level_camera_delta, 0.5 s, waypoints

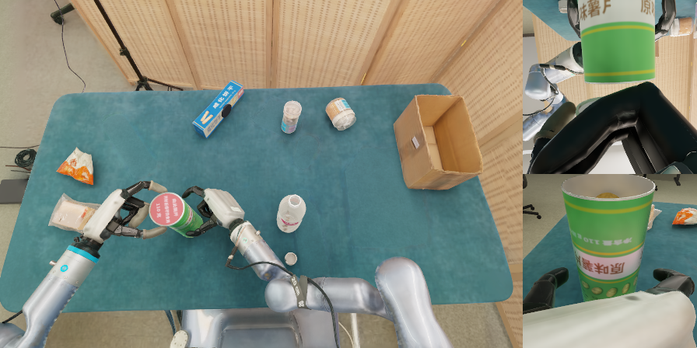R -193 691 170, -93 30 -20, -21 -1 98, 87, tips -1 80 135, -7 151 141, -18 81 92, -32 81 77, -46 84 65. L -221 576 151, 98 16 11, -10 -6 99, 70, tips 8 81 132, 22 143 148, 26 73 91, 37 79 72, 53 79 64. Camera 798, -1 93 37, 100 1 0

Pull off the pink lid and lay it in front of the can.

R527491502500499500509t500499501i500501500 L502496457545546554455t500500500i500500500
